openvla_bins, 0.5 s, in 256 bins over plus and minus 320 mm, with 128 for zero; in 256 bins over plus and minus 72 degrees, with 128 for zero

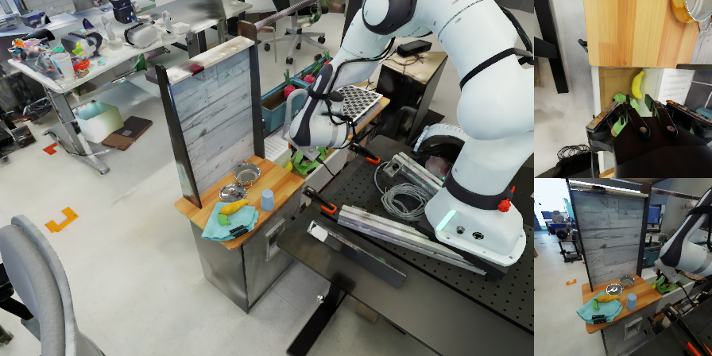R 119 -77 1333, -26 53 81, -76 -63 17, 36. Camera 898, 0 -71 -70

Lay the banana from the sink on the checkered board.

127 134 135 128 128 128 110
